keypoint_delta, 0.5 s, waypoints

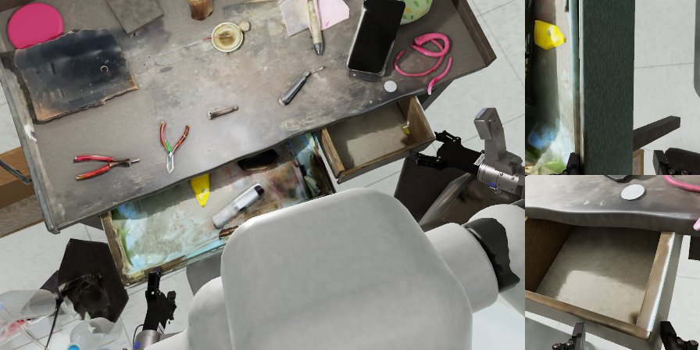R 362 1091 303, -69 55 47, 69 29 67, 70. L -211 1110 -2, 2 68 74, 27 71 -65, 70. Camera 1050, 0 98 21, 100 0 0

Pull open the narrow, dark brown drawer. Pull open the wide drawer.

R514487438503515477502529471 L518498426521505484519516494
